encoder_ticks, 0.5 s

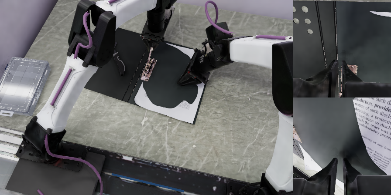R joints 26 122 77 -23 -27 41, 342 -30 17, 9 55 -83, -14 -82 -56, 11. L joints -25 147 133 -68 -5 -17, 452 102 30, 16 2 -99, -13 -99 -4, 6. Camera -111 -5 712, 46 10 -88, 22 -97 0
2344,3438,2920,1781,1740,2511,11,1765,3719,3560,1277,1991,1859,6

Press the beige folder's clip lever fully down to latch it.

2346,3443,2924,1767,1744,2509,11,1737,3521,3306,1313,2012,1823,7
